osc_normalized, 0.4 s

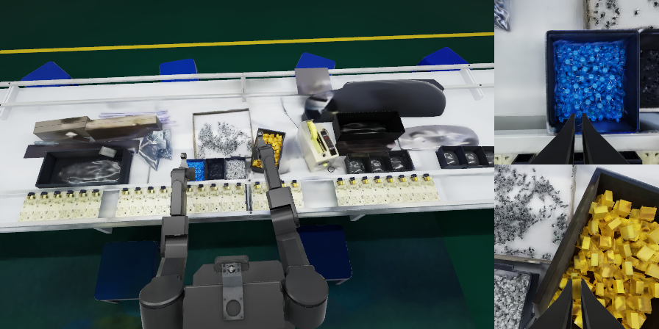R 687 -144 129, 55 9 -83, 14 -99 -1, 8. L 587 235 95, 40 -3 -92, -3 -100 2, 7. Camera 37 -40 1329, 43 -2 -90, -6 -100 0

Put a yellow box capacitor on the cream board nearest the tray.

[0.000, 0.000, 0.000, 0.000, 0.000, 0.000, 1.00, -0.325, -0.100, 0.015, -0.012, -0.092, -0.132, 1.00]
